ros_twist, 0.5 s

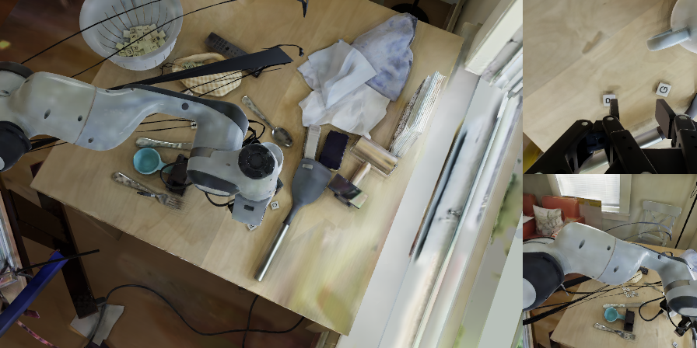R 691 -320 94, -1 0 -100, 99 15 -1, 42. Camera 572 -611 1395, 12 26 -96, 92 -39 1

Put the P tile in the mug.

twist: {linear: {x: -0.018, y: -0.029, z: -0.078}, angular: {x: 0.00, y: 0.00, z: 0.02}}
gripper: {position: 0.042}
